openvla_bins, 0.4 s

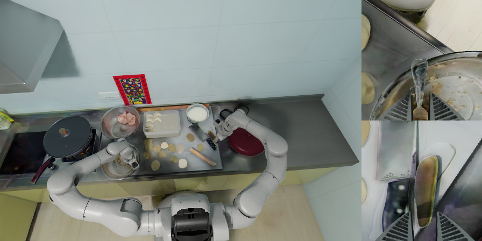R 274 142 1417, -10 41 91, 79 -53 32, 34. L -330 287 1303, -9 43 90, -79 51 -33, 23. Camera 1330, -2 -55 -83

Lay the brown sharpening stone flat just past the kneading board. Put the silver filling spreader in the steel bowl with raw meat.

128 128 128 128 128 128 73 128 128 128 128 128 128 48
